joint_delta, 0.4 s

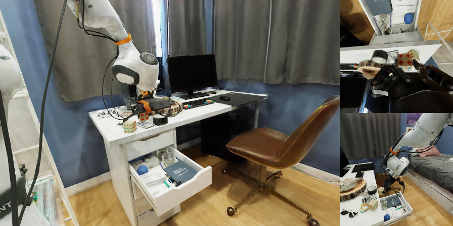R joints 38 23 -6 -124 83 154 -118, 511 364 109, 15 58 -80, -97 23 -2, 53. Camera 126 -392 357, 57 77 -28, 79 -61 -7

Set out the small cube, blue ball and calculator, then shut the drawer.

R557485514498464543605459
